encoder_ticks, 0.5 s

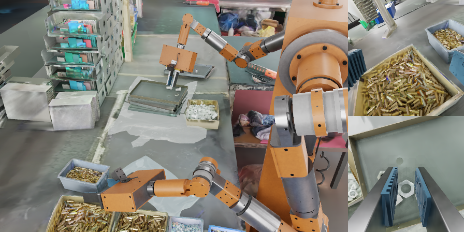R joints 141 -68 -101 -74 52 112 -59, 529 -297 114, 11 41 -90, 97 -25 1, 17. L joints -70 -98 99 -140 13 52 20, 464 394 144, 93 1 -36, -11 -94 -32, 88. Camera 75 867 760, 30 -78 -55, -94 -35 0
3658,1276,904,1200,2644,3322,1376,17,1248,934,3176,453,2195,2643,2274,88

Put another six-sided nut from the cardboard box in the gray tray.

3722,1246,883,1360,2589,3234,1357,0,1249,933,3177,456,2196,2641,2274,88
